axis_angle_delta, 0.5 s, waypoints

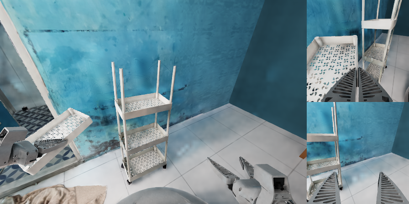R 331 -255 535, 93 1 -38, 1 -100 -1, 118. L 449 449 530, 74 -42 -52, -51 -86 -4, 3. Base. Camera 39 26 989, 86 -1 -52, -2 -100 -2

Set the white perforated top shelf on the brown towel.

right position: 0.0 0.0 0.0
left position: -4.6 1.2 -14.1; rotation: 0.28 0.40 0.87 13.6; gripper: 0.0
base: 0.0 0.0 0.0
